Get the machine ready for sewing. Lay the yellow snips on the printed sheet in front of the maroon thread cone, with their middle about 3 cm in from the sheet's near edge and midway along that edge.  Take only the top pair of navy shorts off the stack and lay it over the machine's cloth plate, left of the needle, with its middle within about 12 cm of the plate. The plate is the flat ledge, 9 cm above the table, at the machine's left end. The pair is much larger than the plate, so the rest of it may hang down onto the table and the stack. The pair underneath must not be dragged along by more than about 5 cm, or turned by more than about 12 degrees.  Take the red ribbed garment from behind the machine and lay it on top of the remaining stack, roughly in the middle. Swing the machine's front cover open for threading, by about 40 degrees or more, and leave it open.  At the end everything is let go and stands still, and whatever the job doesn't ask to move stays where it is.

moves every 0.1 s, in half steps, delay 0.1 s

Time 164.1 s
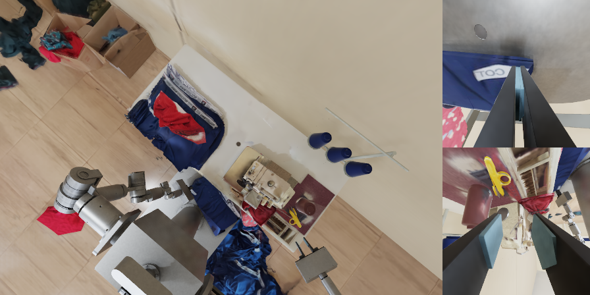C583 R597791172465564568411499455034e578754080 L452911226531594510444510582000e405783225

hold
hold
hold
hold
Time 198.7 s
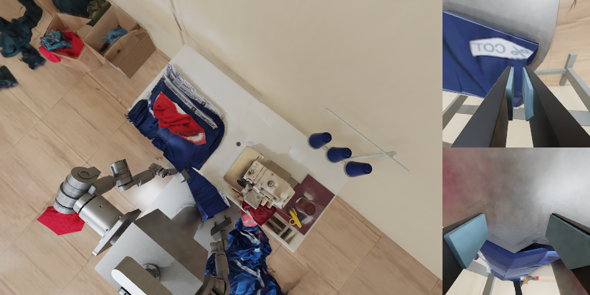C583 R503908172490596526416506447070e505785119 L444908259532594510439513578009e385788239

R512490477496506502500e515502461 L498490494498496500492
R514490475496504500500 L500490494498494498492
R510490481 L501492492
R507490483 L499492490496496500492
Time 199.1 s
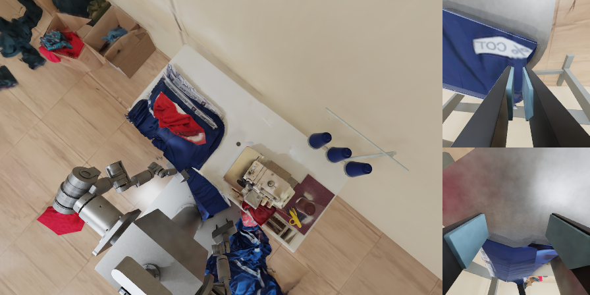C583 R506906168490596524414504450070e506785113 L444906259532594510436513576009e382788237

R512486479 L499488490496494500492
R514486477 L499488492498494500492
R514486479 L497488490496494500492
R514484479e519498465 L497488488496494500492
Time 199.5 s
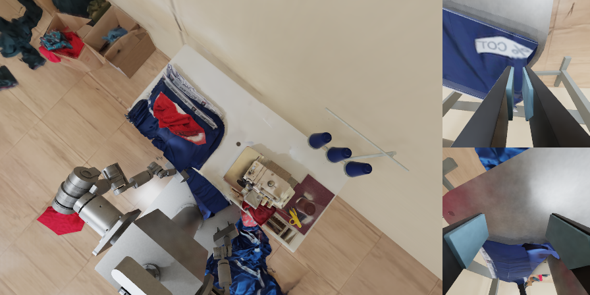C583 R508904164490596524414504450070e507785106 L443904259531594510433514573009e380789234

R512484479e521498464 L497488488496494500492
R514486477 L499486488496494500492
R511490483 L501490490
R511488485 L501490488498496500492
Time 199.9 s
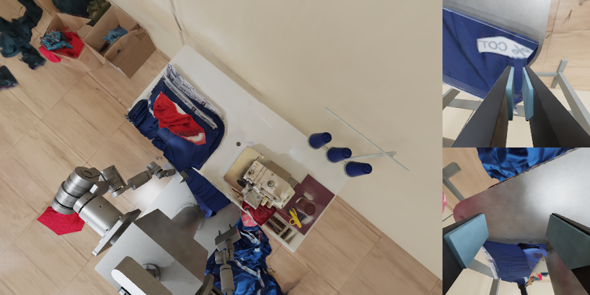C583 R511900160490596524414504450070e510784099 L442901258530595511430514570009e377788232

R511484483 L499488486496494500492
R514482481 L499486484496494500492
R514482481 L499486486496494500492
R513482483 L499486486496494500492
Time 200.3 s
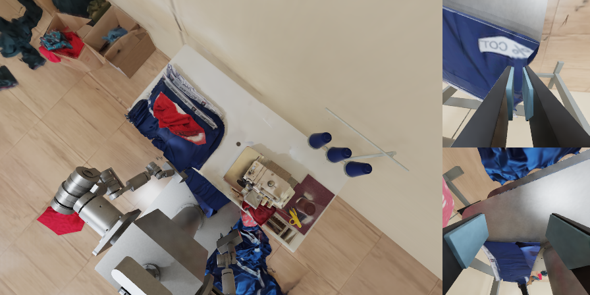C583 R513897157490597524414504450070e511783094 L440898258529595511427514567009e375788229

R514482481 L499486486496494500492
R514482481 L499486484496494500492
R511488487 L501490486
R511486489500502502500 L501490484496496500492
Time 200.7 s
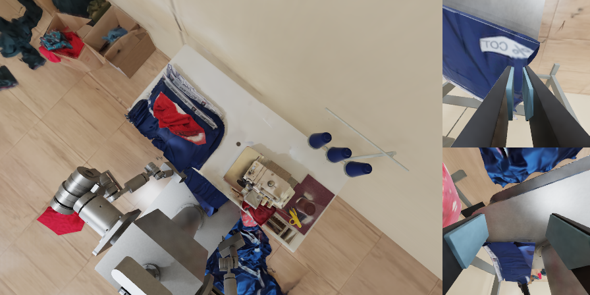C583 R516893154490597524414504450070e513781089 L438896257527596512424514563009e373788226

R513480489502502502500 L501488484496494500492
R513478489504500502500 L501486484496494500492
R513478489 L501486484496496500492
R515480487504502502500 L501486484496496500492
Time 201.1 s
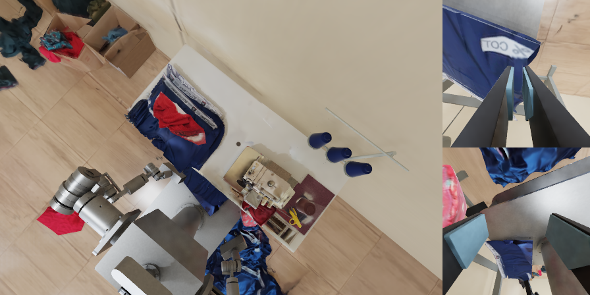C583 R518889152489596526413503451069e515780084 L437893256525596512421513560009e372787223

R513480487 L501486482494494500492
R515478485502500502500 L501486482494494500492
R511484491 L503490486
R511484493504500502500 L503490484496496498492
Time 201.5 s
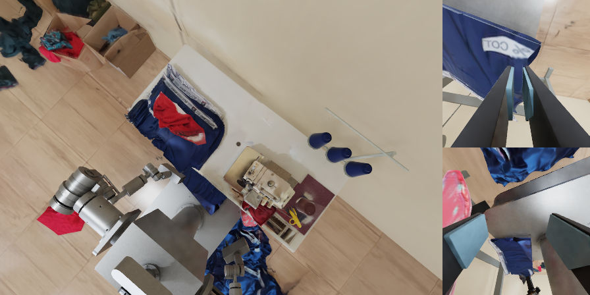C583 R521885149487595528413503451069e518777079 L435890255524596512418513556009e371787221

R510478495 L503486484496494500492
R515476493504500502500 L501486482496496500492
R515476493 L503486482496496498492
R515476491504502502500 L503486482496494500492
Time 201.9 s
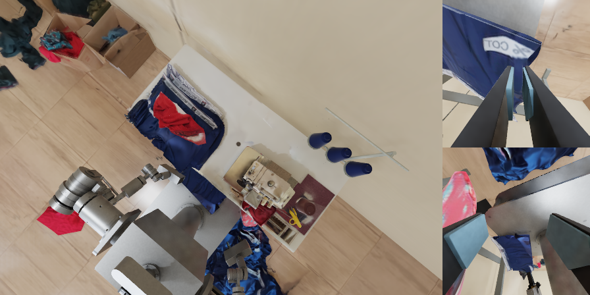C583 R524879148485594531413503451069e522775074 L434887254523597512415513552009e370786218

R515476493 L503486484496494500492
R515476493504500502500 L503484482494496498492e490498497
R510482495 L503488482494498498492e492500499
R512484495504500502500 L507496489
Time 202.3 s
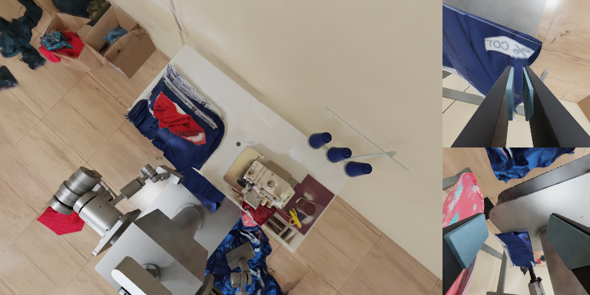C583 R526875147484593534412502452069e525772070 L433884253522597511413514548009e369785217

R512478497 L509500487
R515476493504500502500e505488484 L509500487
R513476493e505486482 L509500487
R515476493504502502500 L509500487
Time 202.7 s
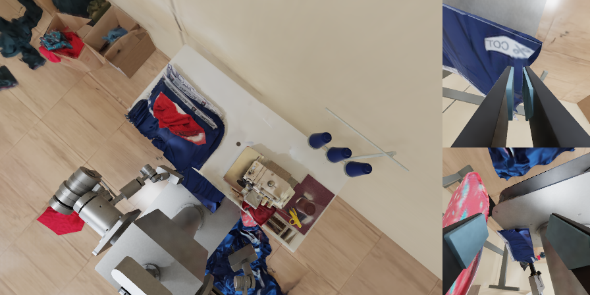C583 R529870146482591537412502452069e528770067 L433884253522597511413514547009e368785216

R514476495504502502500 L507500493
R513476493504502502500 L504500496
R510482495 L502500496
R510482495502500502500
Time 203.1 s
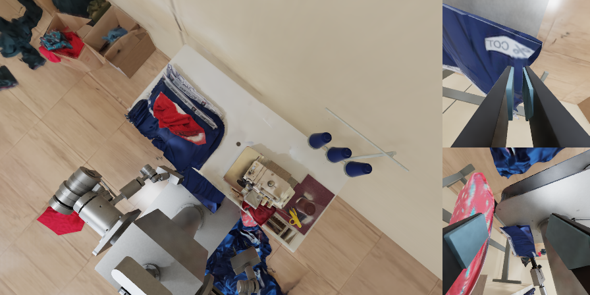C583 R531866145481590539412502453069e531767064 L433884252522597511413515547009e368785216

R512478495504500502500
R515476493504500502500
R514476495504500502500
R514476495504500502500
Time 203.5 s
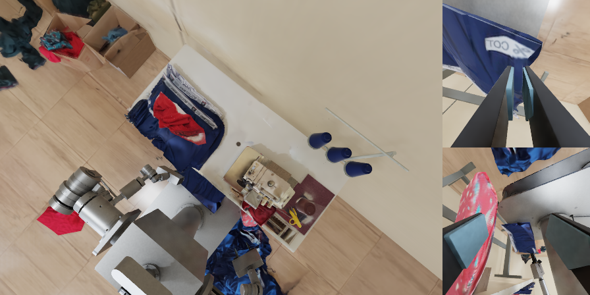C583 R533861144479589541411501454069e535764061 L434884252522597510413515547009e368785216

R515476493504500502500
R515476493504500502500
R510482495
R512482497502502502500
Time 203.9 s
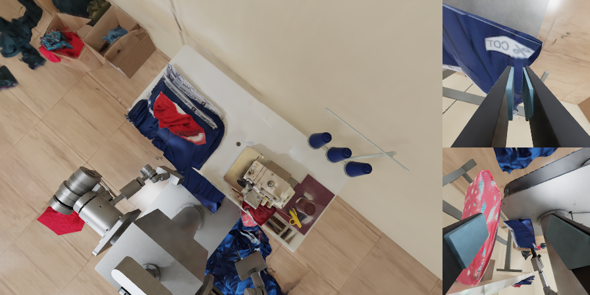C583 R536856143478587544411501454069e539759058 L434884252522597510413515547009e368785216

R512478497504502504500
R514476495504500502500
R514476495504500502500
R514476495
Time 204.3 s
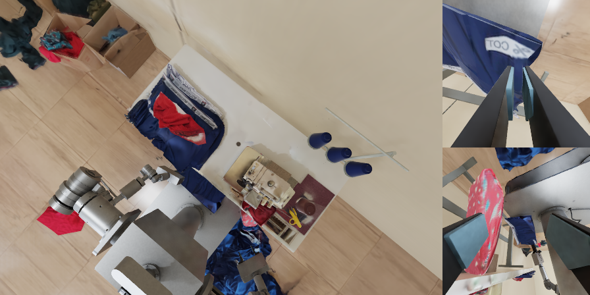C583 R539851142476585546411500455069e543756056 L434884252522597510413515547009e368785216

R514476495504500502500e511482489
R514476497
R512482497504502502500
R510480499
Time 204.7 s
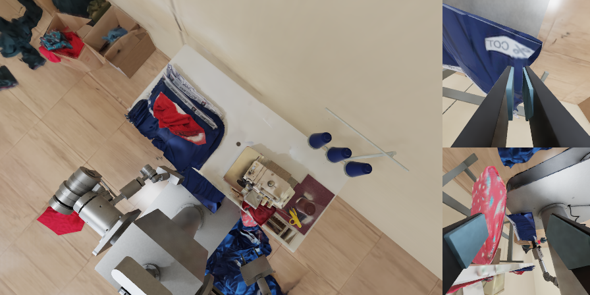C583 R542846142475583550411499455069e546751054 L434884252522597510413515547009e368785216

R512478497502500500500
R514476499504500502500
R514476497
R514476497504500500500
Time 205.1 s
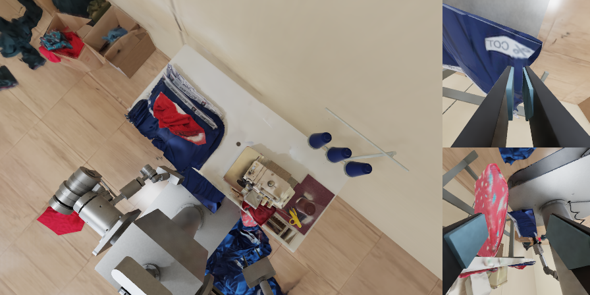C583 R544841142474582551411499455069e549748052 L434884252522597510413515547009e368785216

R514476497
R514476497502500502500
R510480499
R510482499502500500500
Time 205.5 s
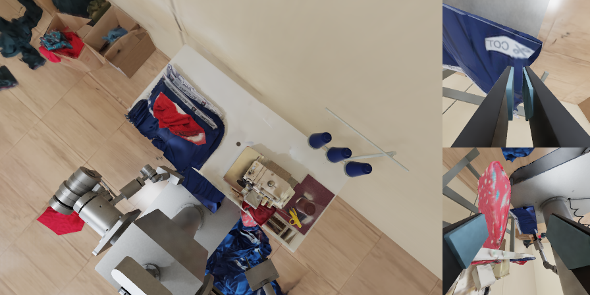C583 R547836141473580553410499455069e554742051 L434884252522597510413515547009e368785216

R512478501504500502500
R514476499
R514474499504500500500
R514474499
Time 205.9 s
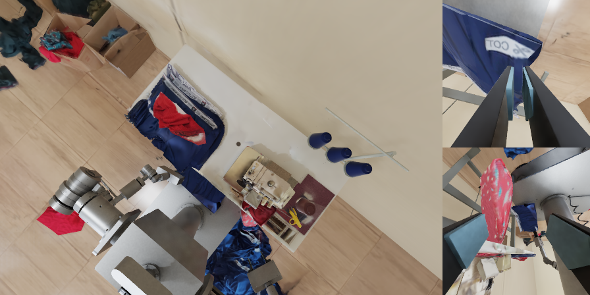C583 R549832141472579555410499455069e557738051 L434884252522597510413515547009e368785216

R514476499502500502500
R514476501504500502500
R510482499
R510482499
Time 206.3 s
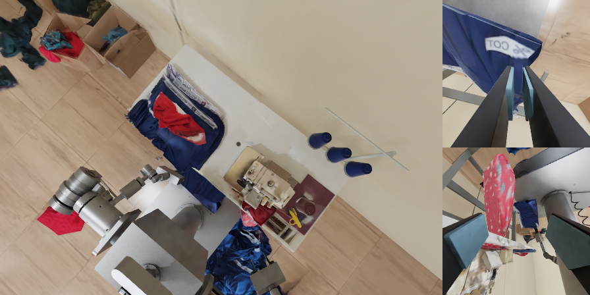C583 R552827141471577557410499456069e560733050 L434884252522597510413515547009e368785216

R512478501502500502500
R514474501504498502500
R514474501
R514476501504500500500
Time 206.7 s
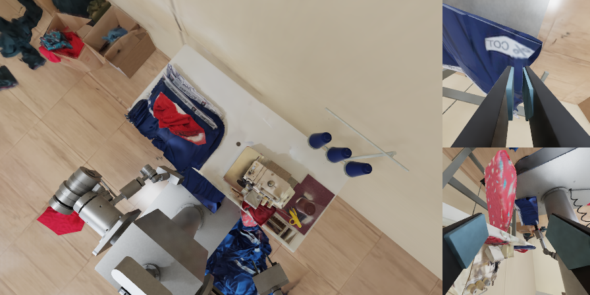C583 R554822142470576558411499455069e562729050 L434884252522597510413515547009e368785216

R514476501e497488494
R514476499502500502500
R510480501
R512482501504502500500
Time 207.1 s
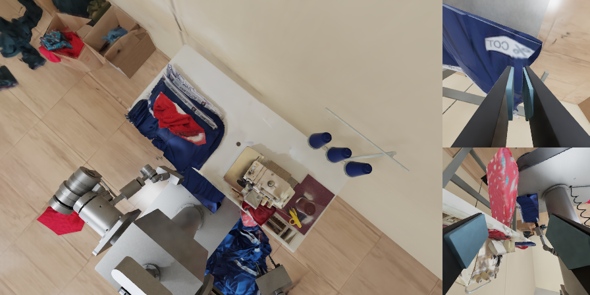C583 R557816142469574560411499455069e563726049 L434884252522597510413515547009e368785216

R512478501
R512476501502500502500
R512474501504500502500
R516474501
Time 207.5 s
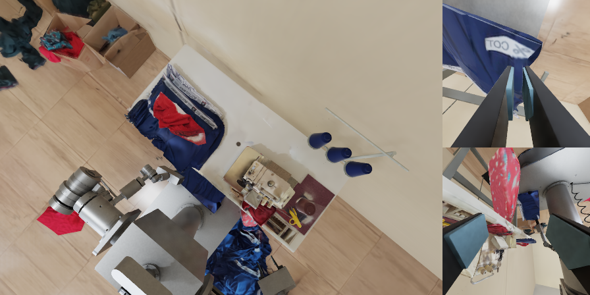C583 R559811142468572562411499455069e563724048 L434884252522597510413515547009e368785216

R514476501502500502500
R512478501
R510482501504500500500
R510482501
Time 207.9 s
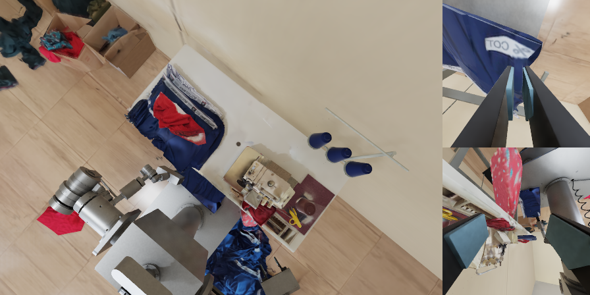C583 R562806143468571563411499455069e563722048 L434884252522597510413515547009e368785216

R510484501
R508484501502500502500
R508486501
R510486501
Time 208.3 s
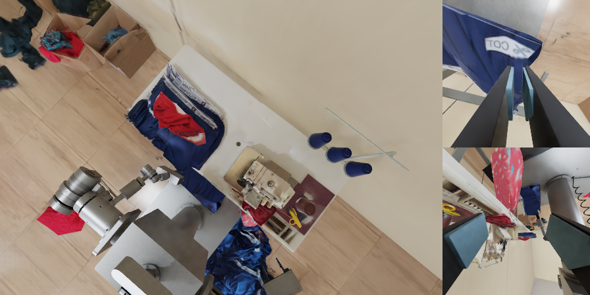C583 R563803143467569564411499455069e563721047 L434884252522597510413515547009e368785216

R506488500502500500500
R506490500
R506490502
R504492500
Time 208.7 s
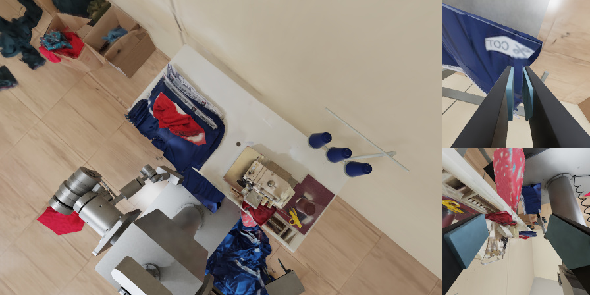C583 R565801143467568565411500455069e563720047 L434884252522597510413515547009e368785216

R504492500502500500500
R504492500
R504494500
R502496500
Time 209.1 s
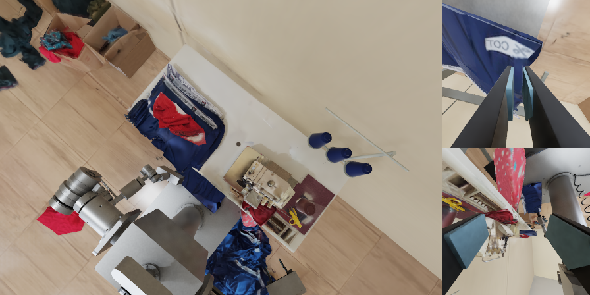C583 R566799143467568565411500455069e563720047 L434884252522597510413515547009e368785216

R502496500
R502494500502500502500
R502494500
R504496500e506492502
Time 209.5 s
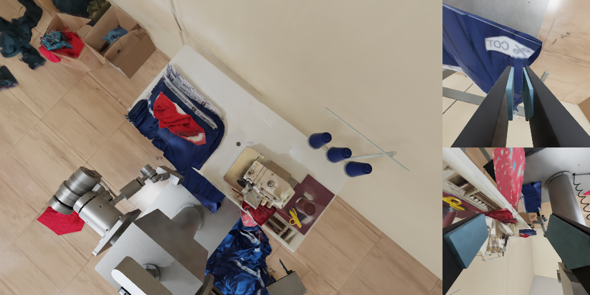C583 R566798143466567566411499455069e563719047 L434884252522597510413515547009e368785216

R504496500e508490503
R502496500
R502496500
R502496500
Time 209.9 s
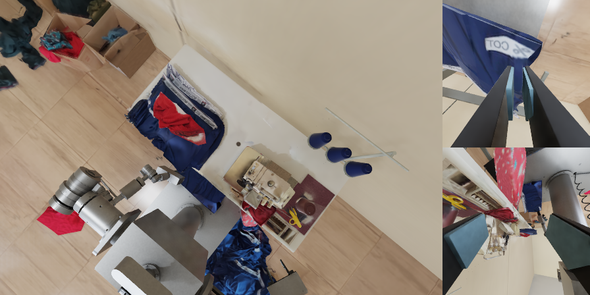C583 R566797143466567566411499455069e563718047 L434884252522597510413515547009e368785216

R502496500
R502496500
R502496500
hold
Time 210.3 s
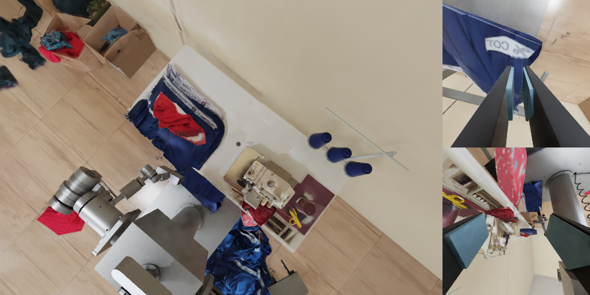C583 R567796143466567566411500455069e563718047 L434884252522597510413515547009e368785216

hold
hold
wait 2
L490490505504498504492
L479480510505498506492
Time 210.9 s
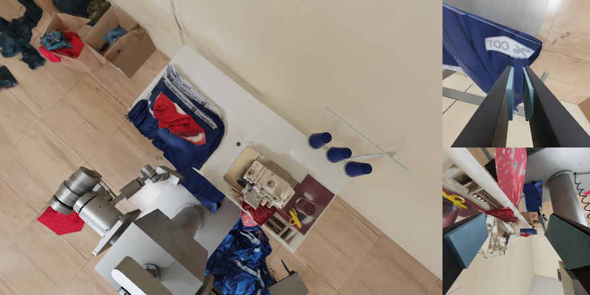C583 R567796143466567566411500455069e564718047 L433884252521597511413514548009e368785216

L465468513507498507492
L454460518511496511492
L450456518511496513492
L452456518511496511492
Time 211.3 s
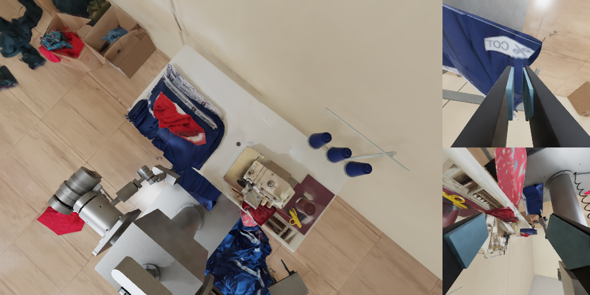C583 R567796143466567566411500455069e564718047 L426877255515597518412505547009e365784212

L452456518511496511492
L450456518511496511492
L452456520513496511492
L452456520511496511492
